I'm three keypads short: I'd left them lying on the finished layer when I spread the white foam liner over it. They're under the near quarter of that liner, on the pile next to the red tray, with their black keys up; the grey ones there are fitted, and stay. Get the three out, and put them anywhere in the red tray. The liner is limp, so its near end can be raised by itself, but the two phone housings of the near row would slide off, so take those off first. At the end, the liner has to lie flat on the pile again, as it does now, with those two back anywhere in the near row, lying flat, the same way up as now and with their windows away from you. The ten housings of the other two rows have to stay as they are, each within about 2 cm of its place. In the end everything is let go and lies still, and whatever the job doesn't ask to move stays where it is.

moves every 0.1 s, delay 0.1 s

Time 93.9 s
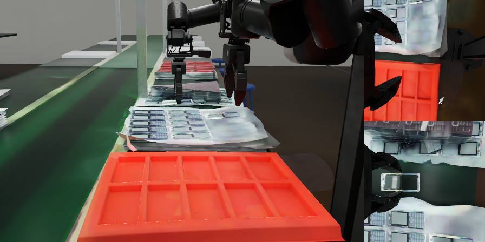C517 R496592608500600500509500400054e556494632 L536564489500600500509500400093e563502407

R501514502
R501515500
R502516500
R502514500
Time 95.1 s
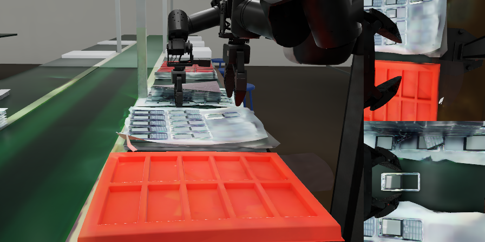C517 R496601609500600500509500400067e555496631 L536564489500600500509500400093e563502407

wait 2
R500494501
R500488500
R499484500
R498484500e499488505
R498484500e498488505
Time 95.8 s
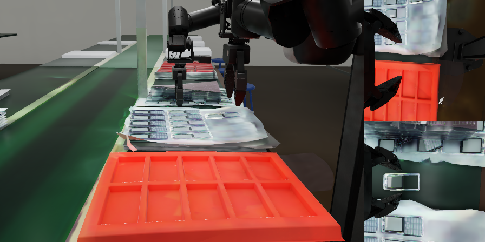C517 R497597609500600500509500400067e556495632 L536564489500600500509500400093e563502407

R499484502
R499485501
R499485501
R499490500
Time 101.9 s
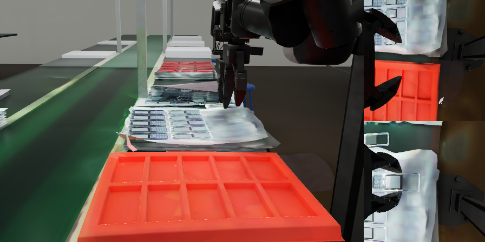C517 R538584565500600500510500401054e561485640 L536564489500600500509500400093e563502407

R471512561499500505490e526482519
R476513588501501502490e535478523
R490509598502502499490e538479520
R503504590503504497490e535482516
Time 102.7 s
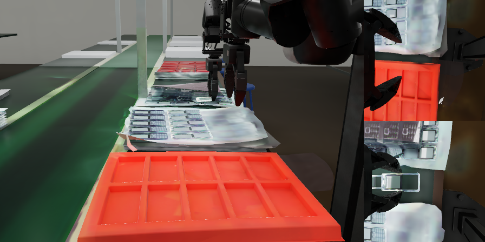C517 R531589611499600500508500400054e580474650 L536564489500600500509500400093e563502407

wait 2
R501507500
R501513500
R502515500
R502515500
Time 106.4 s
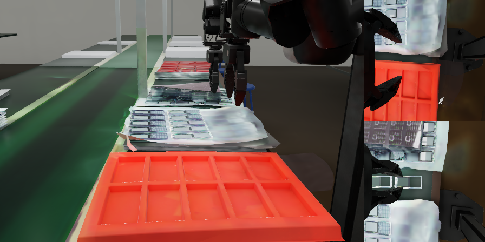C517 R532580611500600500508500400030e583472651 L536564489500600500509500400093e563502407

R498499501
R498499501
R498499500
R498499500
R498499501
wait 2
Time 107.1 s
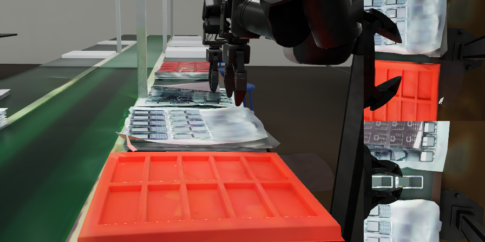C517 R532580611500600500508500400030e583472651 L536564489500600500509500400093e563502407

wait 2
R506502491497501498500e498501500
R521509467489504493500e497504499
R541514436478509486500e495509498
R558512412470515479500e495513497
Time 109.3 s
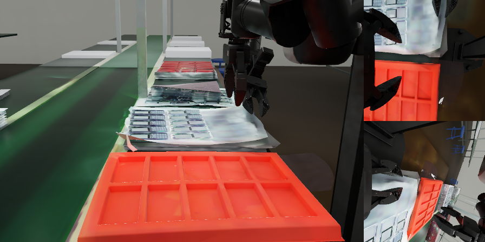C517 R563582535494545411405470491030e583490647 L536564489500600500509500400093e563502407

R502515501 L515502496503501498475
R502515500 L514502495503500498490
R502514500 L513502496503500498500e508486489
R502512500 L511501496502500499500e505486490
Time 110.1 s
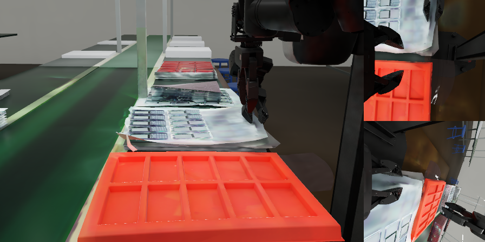C517 R562590535493545411405470492030e580496644 L545565486504600508508508401063e570495400

R502500500499500500470 L508502497501500498500
R502501500500500499479 L508501498502501498500
R501501500500500499489 L506501498
R501501500500500500489 L505501498
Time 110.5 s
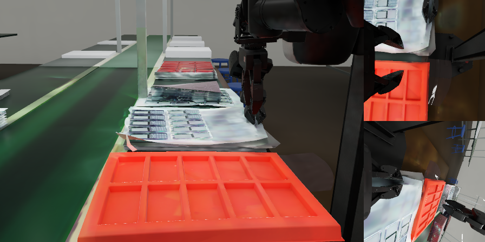C517 R562590535493545411405470492011e580496644 L548566485506599511508510401063e572493398

R501501500500499500489 L506501499502500499500
L506501499
L505501498
L504500500
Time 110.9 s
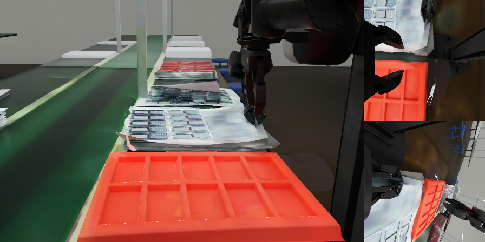C517 R562591535494545411405470492011e580496644 L550566484507599512508512401063e574491396

L504500499501500499500
L503501500
L503501499
L504501499501500500500
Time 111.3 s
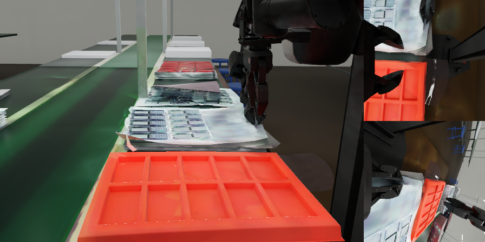C517 R562591535494545411405470492011e579497644 L551566484508599513508512401063e575490396

L505501499
L505501499501501499500
L505501500
L504501498
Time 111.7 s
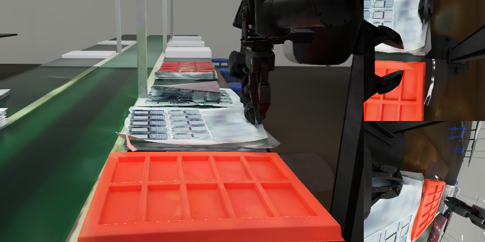C517 R562591535494545411405470492011e579497644 L552566484508599514508514401063e576489395

L504501499501500499500
L503501500
L502500499
L501500500
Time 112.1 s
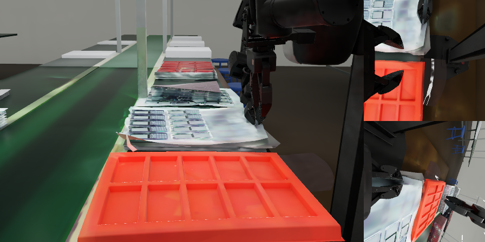C517 R562591535494545411405470491011e579496644 L553566484508598515508515401063e577488395

L501500500
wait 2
R500496500501501496490
R499492500501501492490
R498490501501500491490
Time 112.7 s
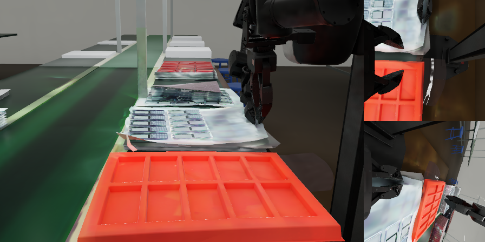C517 R563590534496545411404475492011e579496644 L553567483509598515508515401063e577488394

R496491501501500491490
R495489500501500488490
R494487500501501486490
R494488500501501489490
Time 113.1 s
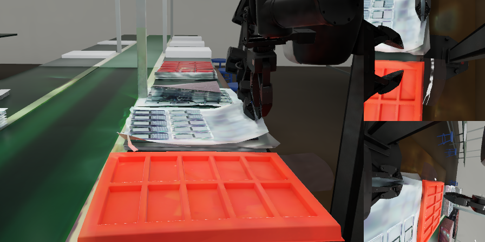C517 R562586534504547412401492491011e579493645 L553567483509598515508515401063e577488394

R493488501501500489490
R492487501502500487490
R491488500502501489490
R490489500501501489490
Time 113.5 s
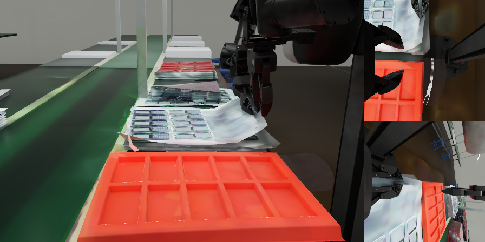C517 R561581534514547413401511491011e578490646 L553567483509598515508515401063e577488394

R489488500501501487490
R489490499501500489490
R488490499501500489490
R487489499501501487490
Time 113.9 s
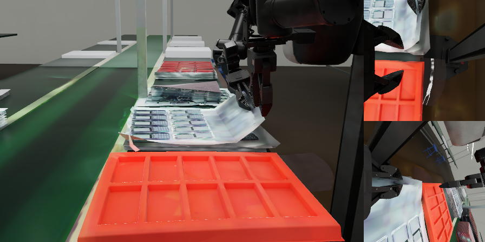C517 R558577534522545413405530491011e575489646 L553567483509598515508515401063e577488394

R488490499501501489490
R487492499502500489490
R485491499502500487490
R486492499501500489490
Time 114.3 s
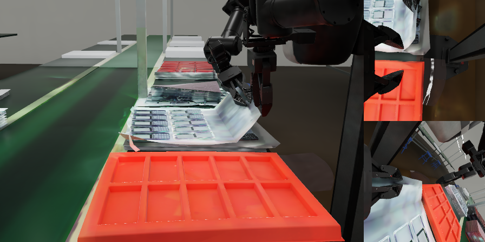C517 R555573534531541414413548492011e571489644 L553567483509598515508515401063e577488394

R486493499501501489490
R484493498501501487490
R486494499501500489490
R485495499502500489490
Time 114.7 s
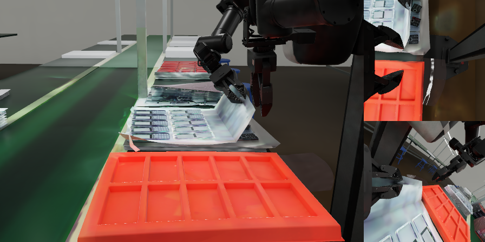C517 R550570534538536415424564493011e565490641 L553567483509598515508515401063e577488394

R483494498502501487490
R485495498501501489490
R485496499501501489490
R483496499502500487490
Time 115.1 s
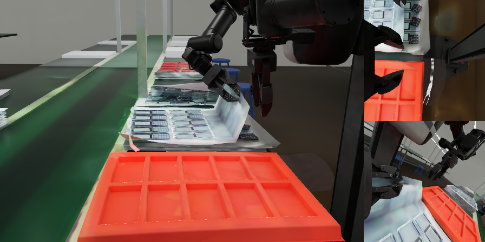C517 R546568533544529415437577494011e558491636 L553567483509598515508515401063e577488394

R484498499502500488490
R484499498501501488490
R483499498501501487490
R485499499502501489490
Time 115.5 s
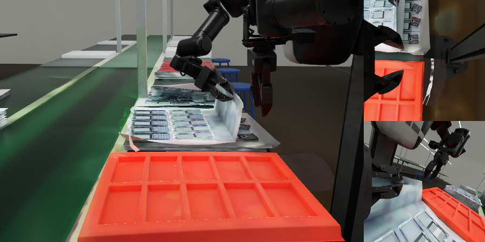C517 R541567533550521416454589495011e551493629 L553567483509598515508515401063e577488394

R486500499502501490490
R486501499501500490490
R487502499501500490490
R488502499501501492490
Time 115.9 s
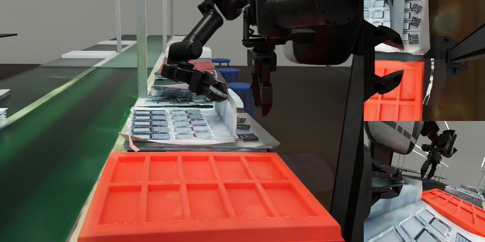C517 R536566532553514416469595496011e546496622 L553567483509598515508515401063e577488394

R490502499501501493490
R491502499502501493490
R492502499502501493490
R492502500501501494490
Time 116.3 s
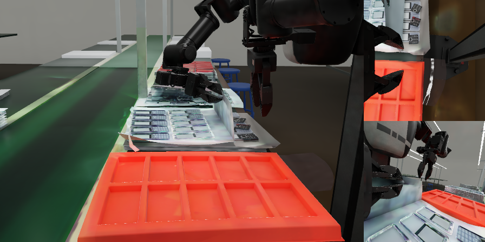C517 R533566532554509416480598498011e542498615 L553567483509598515508515401063e577488394

R493503500501501495490
R494503500501501495490
R495502500501500496490
R495503500501500497490
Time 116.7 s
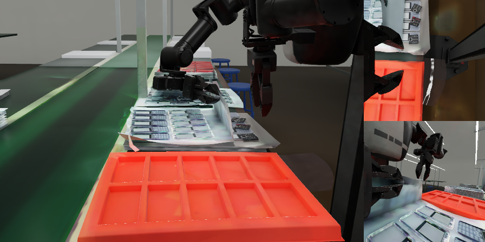C517 R530567532555505416488599498011e540500610 L553567483509598515508515401063e577488394

R495503500501501497490
R495503500501501497490
R496502500501500496490
R496502500501500496490
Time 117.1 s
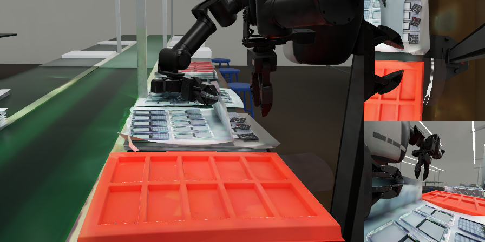C517 R529567532555503416492600499011e539501606 L553567483509598515508515401063e577488394

R496503500501501497490
R496503500501501497490
R495502500501500496490
R495503500501500496490
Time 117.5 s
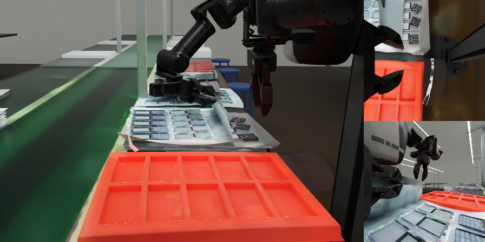C517 R528568532555500416498600499011e538503601 L553567483509598515508515401063e577488394

R496504500501501497490
R497503500501501497490
R498501500
hold
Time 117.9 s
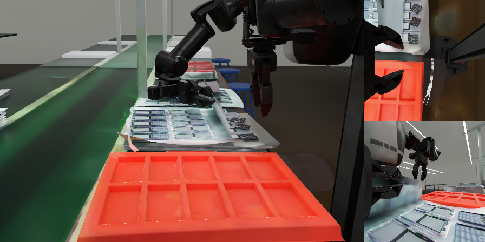C517 R526568531555498416503600500011e538505597 L553567483509598515508515401063e577488394

hold
hold
L499502502e499502501
L496506507e494508505
L492511514501501500500e487517511
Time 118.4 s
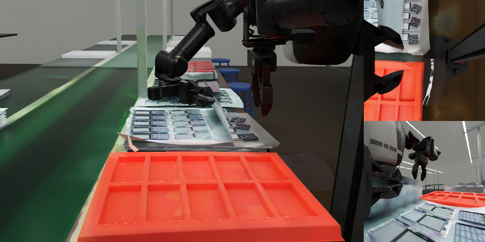C517 R526568531555498416503600500011e538505596 L554567484509598516508515401063e577488395

L489515522501503499500e481525517
L488520530501504499500e475532525
L487523539500505499500e471535533
L490524545499506499500e468536541
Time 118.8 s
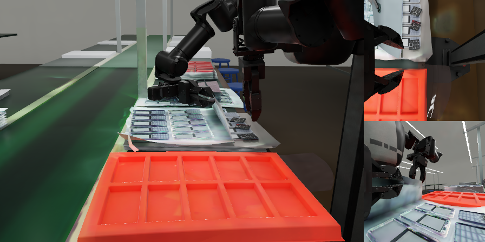C517 R526568531555498416503600500011e538505596 L549574494511598516504516401063e569500403

L492524552499507500500e468535548
L495523556499509500500e469533555
L498520560498510501500e471529562
L501517561496510502500e473523566
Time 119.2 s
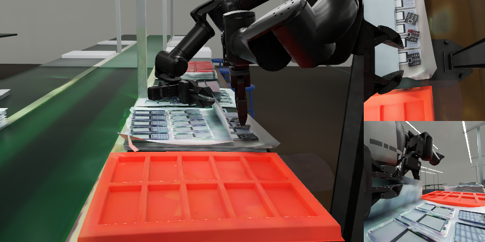C517 R526568531555498416503600500011e538505596 L546583515512598513493514401063e556513424

L505513561496511503500e477517568
L506509559496511504500e483512568
L508505555496511505500e488507565
L508502550496510506500e492502560
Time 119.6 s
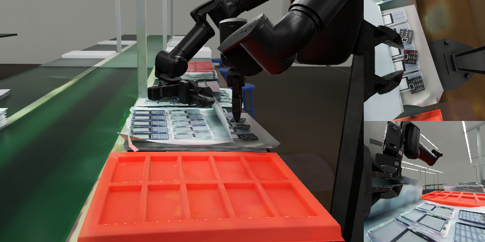C517 R526568531554498416503600500011e538505596 L548588540509599506477508403063e548520450

L508499543496509506500e495499552
L507498534497507506500e498497543
L505497525498505505500e499496531
L502498514498503503500e500497519
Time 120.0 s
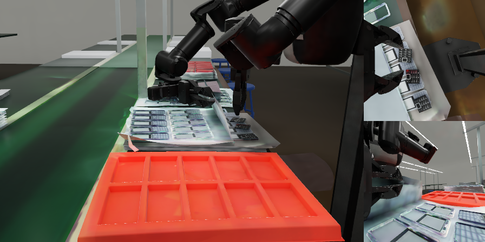C517 R526568531554498416503600500011e538505596 L552588556502600501466502406063e546520469

L499499505e500498508
L498501500
L498501499
L498500500
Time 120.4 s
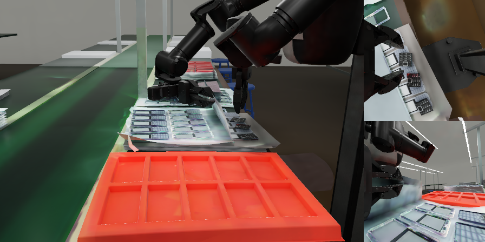C517 R526568531554498416503600500011e538505596 L552587558501600500464501407063e546520473

L498500500
L498500500
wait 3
L500506500
L500512500500502500500
L501514500
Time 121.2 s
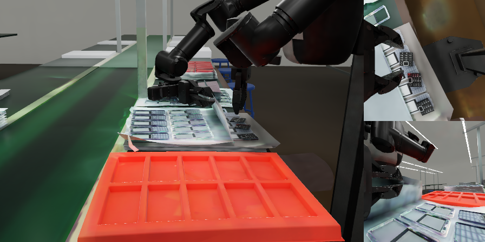C517 R526568531554498416503600500011e538505596 L551589558500600500464500407063e546520473

L501512500500502500500e493492502
L501511501e492491503
L498509500500502501500
L500506500
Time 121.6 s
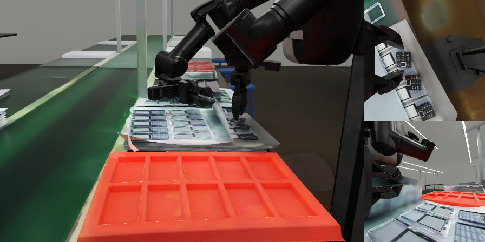C517 R526568531554498416503600500011e538505596 L552594559500600500461500408063e544518474

L501504500
L501503501
L501502501500500499473
L501500501500500499473
